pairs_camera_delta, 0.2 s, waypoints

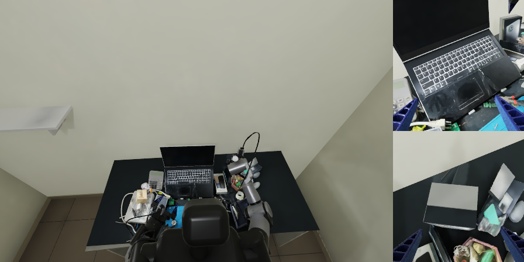R 314 242 1283, 22 4 97, 94 24 -23, 103. L -171 447 1093, 40 -54 74, 89 42 -18, 103. Camera 1313, -2 -68 -73

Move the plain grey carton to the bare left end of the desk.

R: position x=-3 y=-11 z=+12 rotation rx=-1.4 ry=+2.1 rz=+2.8 | L: position x=+18 y=+2 z=+1 rotation rx=+2.6 ry=+1.2 rz=+0.9
